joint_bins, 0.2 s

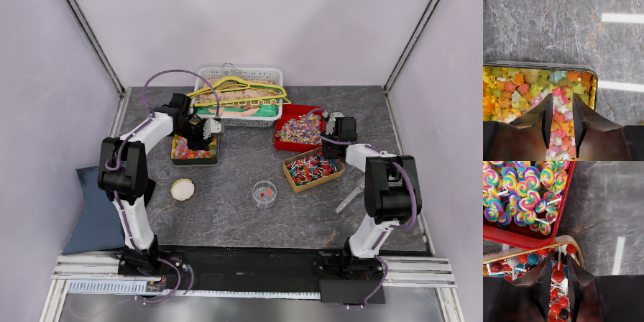R joints 2 100 53 -4 -3 -6, 403 -277 42, 63 10 -77, 16 -99 0, 15. L joints -11 112 82 -42 35 71, 404 153 85, 14 -62 -77, -99 -8 -12, 21. Camera -182 -24 989, 50 5 -87, 3 -100 -4

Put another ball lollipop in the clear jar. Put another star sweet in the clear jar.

128 128 128 128 128 128 45 128 134 129 129 128 128 62
